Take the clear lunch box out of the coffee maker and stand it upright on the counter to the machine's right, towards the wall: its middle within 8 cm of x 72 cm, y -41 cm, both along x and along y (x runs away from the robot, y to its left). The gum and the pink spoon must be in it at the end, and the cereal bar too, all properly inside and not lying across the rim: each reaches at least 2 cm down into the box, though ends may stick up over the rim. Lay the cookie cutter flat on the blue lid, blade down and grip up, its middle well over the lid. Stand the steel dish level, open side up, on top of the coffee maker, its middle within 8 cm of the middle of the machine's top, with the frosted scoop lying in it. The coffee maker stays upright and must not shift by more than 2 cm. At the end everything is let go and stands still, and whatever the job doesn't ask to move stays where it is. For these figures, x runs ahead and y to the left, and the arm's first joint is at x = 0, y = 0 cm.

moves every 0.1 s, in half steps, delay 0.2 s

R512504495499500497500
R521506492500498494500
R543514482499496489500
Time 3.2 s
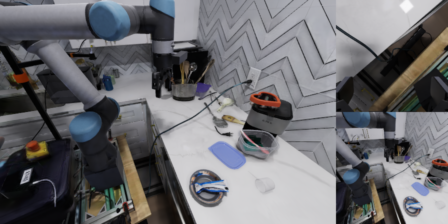C535 R497567381497600500460499408085

R560522475499496485500
R597534459498492474500
R628544448498490468500
R655552436498488460500
R674558429497486455500
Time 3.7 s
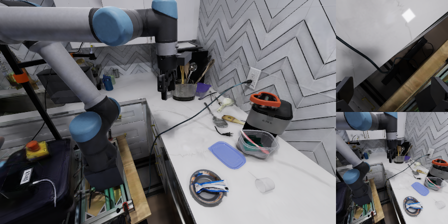C535 R506570377506600499463502407085

R684560424497486451500
R689562421497486451500
R691564420497486451500
R691564420497486451500
R691564420497486449500
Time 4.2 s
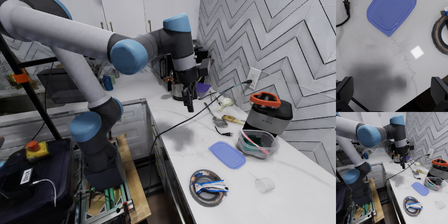C535 R533577367531595499471509405085

R689564419495486448500
R689564421495486448500
R687564421495486450500
R669560430496486455500
R653554435496488459500
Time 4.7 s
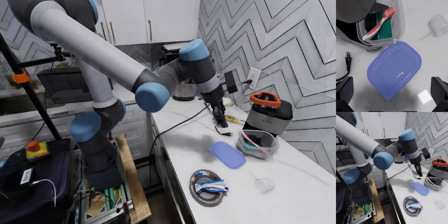C535 R566587354557582501482514403085

R616542451498490468500
R585532464499492477500
R558522474499494485500
R544518480499496489500
R528512486500498494500
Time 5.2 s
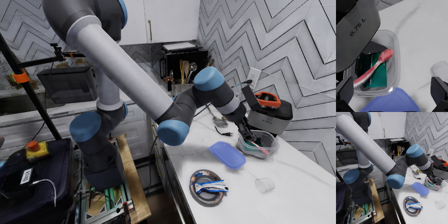C535 R583592347570572503489515402085

R518510491
R510506495
R505506497
R503504497
R501504498
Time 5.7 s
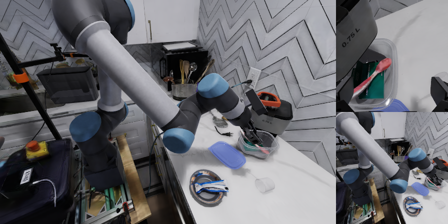C535 R585593346571570503490515402085

hold
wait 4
R506518500500500500484
R515536500500502500484
R527564502500502500460
R539586504500504500460
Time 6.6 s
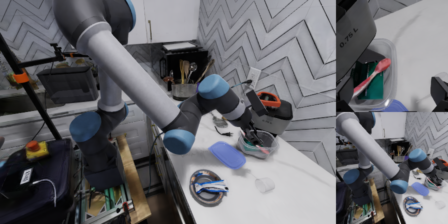C535 R586595345571570503490515402080

R551596504500502500460
R561602505500502500464
R565592506500502500474
R567582507500500500488
R559568506500500500494
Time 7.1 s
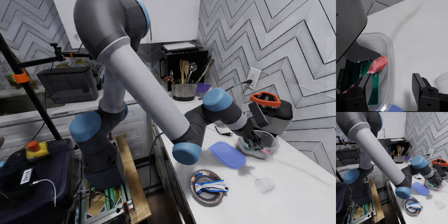C535 R593608345571570502488515402039

R553554506
R538538506
R525526506
R515514505500500500482
R507506504500500500482
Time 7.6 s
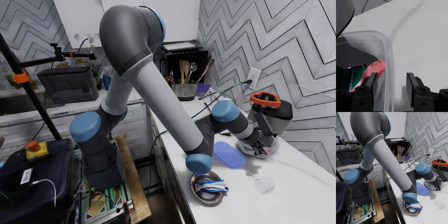C535 R600617345571570502488515402033

R503502505500500500477
R501498504498500499477
R501498504498500499482
R499498504500500500490
R499498502500500500488
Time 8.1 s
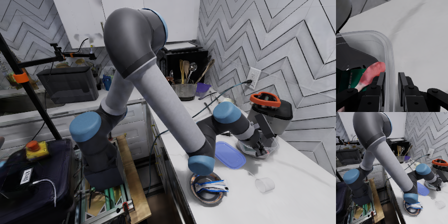C535 R601617346571570502488515402011

R497498501500500500490
R495488496500500500493
R490478491500500500493
R488470486500500500493
R486466483
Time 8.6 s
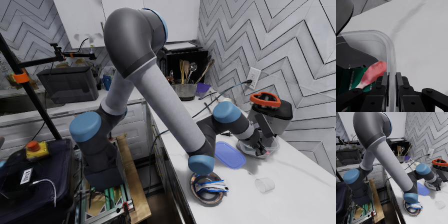C535 R601617346571570502488515402006

R488474484
R492480487
R494488492
R495492494
R497496495
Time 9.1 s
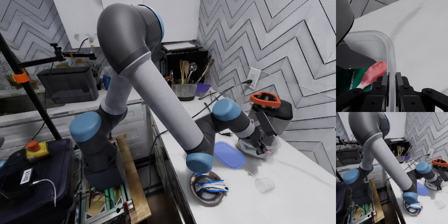C535 R600613344571570502488515402006

R497496495
R497498495
R499498497
hold
hold
hold
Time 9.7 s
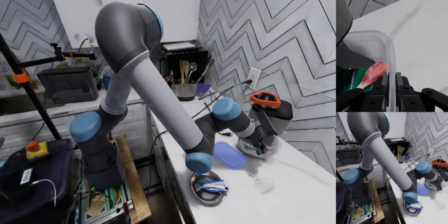C535 R600612343571570502488515402006

hold
R511498485
R523494467500504500493
R543490436500508500493
R563490409500510500493
R576496386500514500493
R587502370500516500493
R592514363500516500493
R593524359500518500493
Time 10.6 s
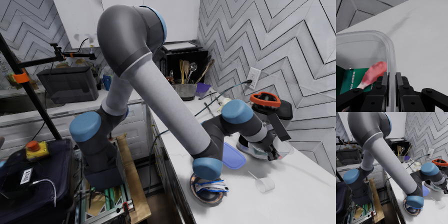C535 R607611332572570499484515402006

R593534358500518500493
R593542359500518500493
R593548359500518500493
R593554359502518501493
R580564379502514501493
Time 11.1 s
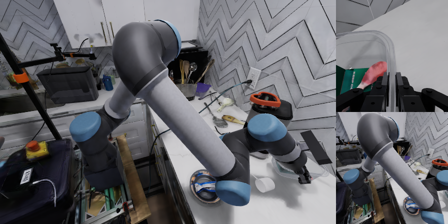C535 R623615309571570491474515405006

R566572397502512501493
R546574428500508500493
R529572455
R516556476
R508540488
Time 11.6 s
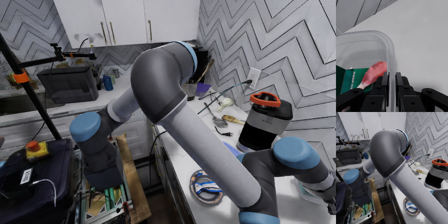C535 R632624295571570488469515406006

R504528493500502500524
R501520496500502500524
R501514496500502500524
R501512496500500500524
R503510499500500500518
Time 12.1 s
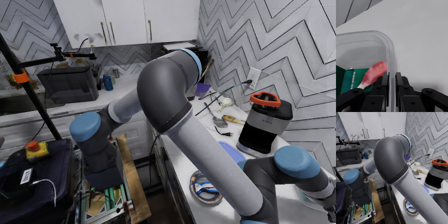C535 R632627294570570487468515406020

R503508499
R503508499
R503506499
R501504498
hold
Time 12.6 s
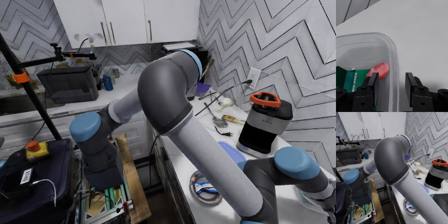C535 R632628294570570487468515406030

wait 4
R486482504
R473466506
R453438515
R439412521499502502500
R434390548499506508500
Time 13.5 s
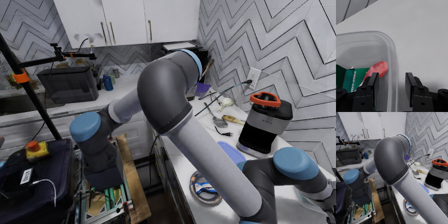C535 R631627294570570487468515406030

R433376573500508515500
R436366602501512523500
R438362623502514528500
R440358636500516532500
R442356643500516534500
